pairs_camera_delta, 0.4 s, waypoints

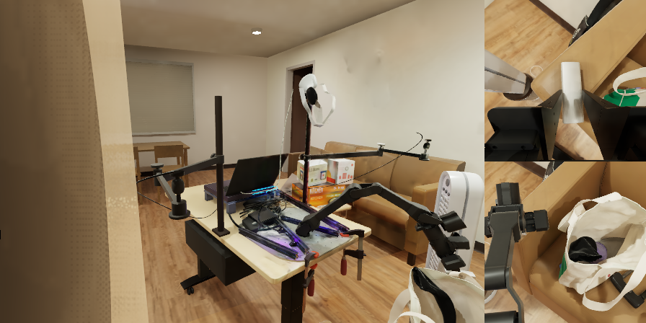R 820 415 951, 50 86 -6, -39 16 -91, 27. Camera 635, 0 -98 -20

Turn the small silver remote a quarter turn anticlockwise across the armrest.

position x=+5 y=+3 z=+0 rotation rx=-0.2 ry=-18.5 rz=-4.0 grip=-6
